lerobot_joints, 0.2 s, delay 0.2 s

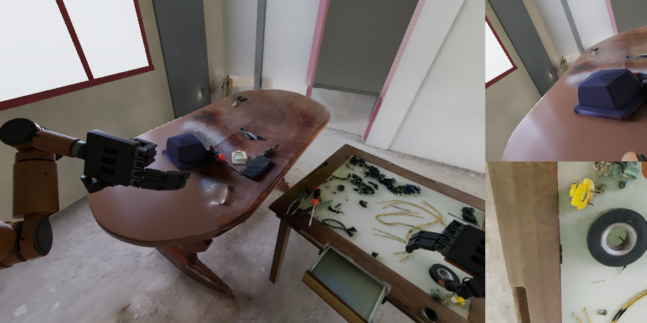R joints 59 -20 41 72 -117 -80 -13, 433 -624 73, 8 -11 -99, -100 -5 -7, 96, tips -96 -64 157, -137 -164 150, -113 -184 148, -37 -90 42, -19 -109 35. L joints -111 -68 -134 95 -97 -118 -51, 630 314 305, 85 0 -53, 16 -95 27, 151, tips -94 46 167, -183 208 115, -160 232 110, -37 91 42, -19 109 35. Torso joints 500. Base. Camera 91 -2 740, 80 0 -60, 2 -100 1
{"right_j1.pos": 58.6, "right_j2.pos": -20.3, "right_j3.pos": 40.6, "right_j4.pos": 72.3, "right_j5.pos": -116.6, "right_j6.pos": -80.2, "right_j7.pos": -12.6, "right_grip.pos": 64, "right_thumb_x.pos": -95.7, "right_thumb_y.pos": -64.0, "right_thumb_z.pos": 157.2, "right_index_x.pos": -136.6, "right_index_y.pos": -163.6, "right_index_z.pos": 150.5, "right_middle_x.pos": -112.7, "right_middle_y.pos": -184.5, "right_middle_z.pos": 147.9, "right_ring_x.pos": -37.4, "right_ring_y.pos": -90.4, "right_ring_z.pos": 41.8, "right_little_x.pos": -19.0, "right_little_y.pos": -109.1, "right_little_z.pos": 34.6, "left_j1.pos": -111.0, "left_j2.pos": -67.9, "left_j3.pos": -134.0, "left_j4.pos": 95.1, "left_j5.pos": -96.8, "left_j6.pos": -117.7, "left_j7.pos": -51.1, "left_grip.pos": 100, "left_thumb_x.pos": -94.3, "left_thumb_y.pos": 46.1, "left_thumb_z.pos": 166.9, "left_index_x.pos": -183.5, "left_index_y.pos": 207.9, "left_index_z.pos": 114.8, "left_middle_x.pos": -160.3, "left_middle_y.pos": 232.3, "left_middle_z.pos": 110.2, "left_ring_x.pos": -37.2, "left_ring_y.pos": 90.7, "left_ring_z.pos": 42.0, "left_little_x.pos": -18.7, "left_little_y.pos": 109.4, "left_little_z.pos": 34.7, "t1.pos": 500.2, "forward.pos": 0.0, "left.pos": 0.0, "turn_left.pos": 0.0}

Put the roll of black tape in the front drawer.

{"right_j1.pos": 58.5, "right_j2.pos": -16.6, "right_j3.pos": 40.7, "right_j4.pos": 70.2, "right_j5.pos": -117.6, "right_j6.pos": -80.4, "right_j7.pos": -8.5, "right_grip.pos": 64, "right_thumb_x.pos": -95.7, "right_thumb_y.pos": -64.1, "right_thumb_z.pos": 157.1, "right_index_x.pos": -136.0, "right_index_y.pos": -162.9, "right_index_z.pos": 150.8, "right_middle_x.pos": -112.8, "right_middle_y.pos": -184.5, "right_middle_z.pos": 147.9, "right_ring_x.pos": -37.6, "right_ring_y.pos": -90.6, "right_ring_z.pos": 41.6, "right_little_x.pos": -19.3, "right_little_y.pos": -109.3, "right_little_z.pos": 34.1, "left_j1.pos": -111.0, "left_j2.pos": -67.9, "left_j3.pos": -134.0, "left_j4.pos": 95.1, "left_j5.pos": -96.8, "left_j6.pos": -117.7, "left_j7.pos": -51.1, "left_grip.pos": 100, "left_thumb_x.pos": -94.1, "left_thumb_y.pos": 46.1, "left_thumb_z.pos": 166.8, "left_index_x.pos": -182.9, "left_index_y.pos": 207.5, "left_index_z.pos": 115.5, "left_middle_x.pos": -160.1, "left_middle_y.pos": 232.1, "left_middle_z.pos": 110.5, "left_ring_x.pos": -37.3, "left_ring_y.pos": 90.7, "left_ring_z.pos": 41.8, "left_little_x.pos": -18.8, "left_little_y.pos": 109.5, "left_little_z.pos": 34.6, "t1.pos": 500.2, "forward.pos": -0.2, "left.pos": 0.0, "turn_left.pos": 0.0}
